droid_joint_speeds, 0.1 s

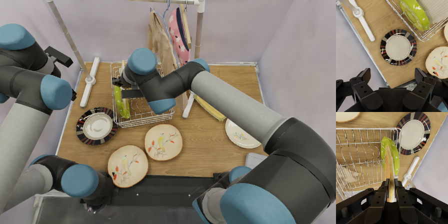R joints -144 -93 110 -138 -84 206, 363 153 319, 34 38 -86, -25 92 30, 10. L joints -197 -123 114 -84 -86 14, 300 376 358, 8 5 -100, -50 -86 -9, 85. Camera -118 -35 981, 47 2 -88, 1 -100 -1

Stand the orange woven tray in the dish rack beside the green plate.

[0.10, 0.06, 0.15, -0.34, -0.20, 0.13, 1.00, 0.00, 0.00, 0.00, 0.00, 0.00, 0.00, 0.00]
